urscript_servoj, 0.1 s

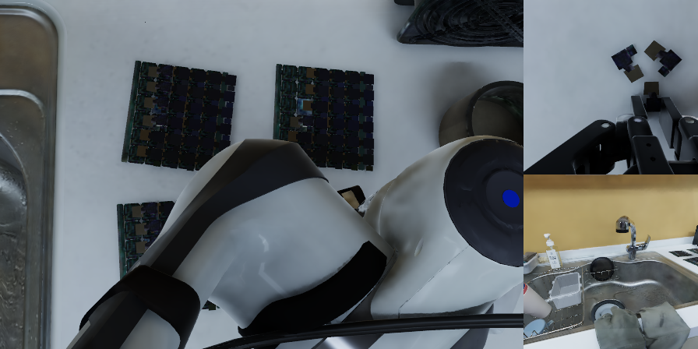R joints -13 30 -25 -105 17 133 26, 520 -379 13, 0 0 -100, 96 29 0, 17. Camera 453 -208 699, 23 -13 -97, -3 -99 12
servoj([-0.2302, 0.5275, -0.4382, -1.8395, 0.2920, 2.3180, 0.4521])
rq_move(205)

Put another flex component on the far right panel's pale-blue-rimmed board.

servoj([-0.2344, 0.5276, -0.4388, -1.8409, 0.2931, 2.3126, 0.4455])
rq_move(252)
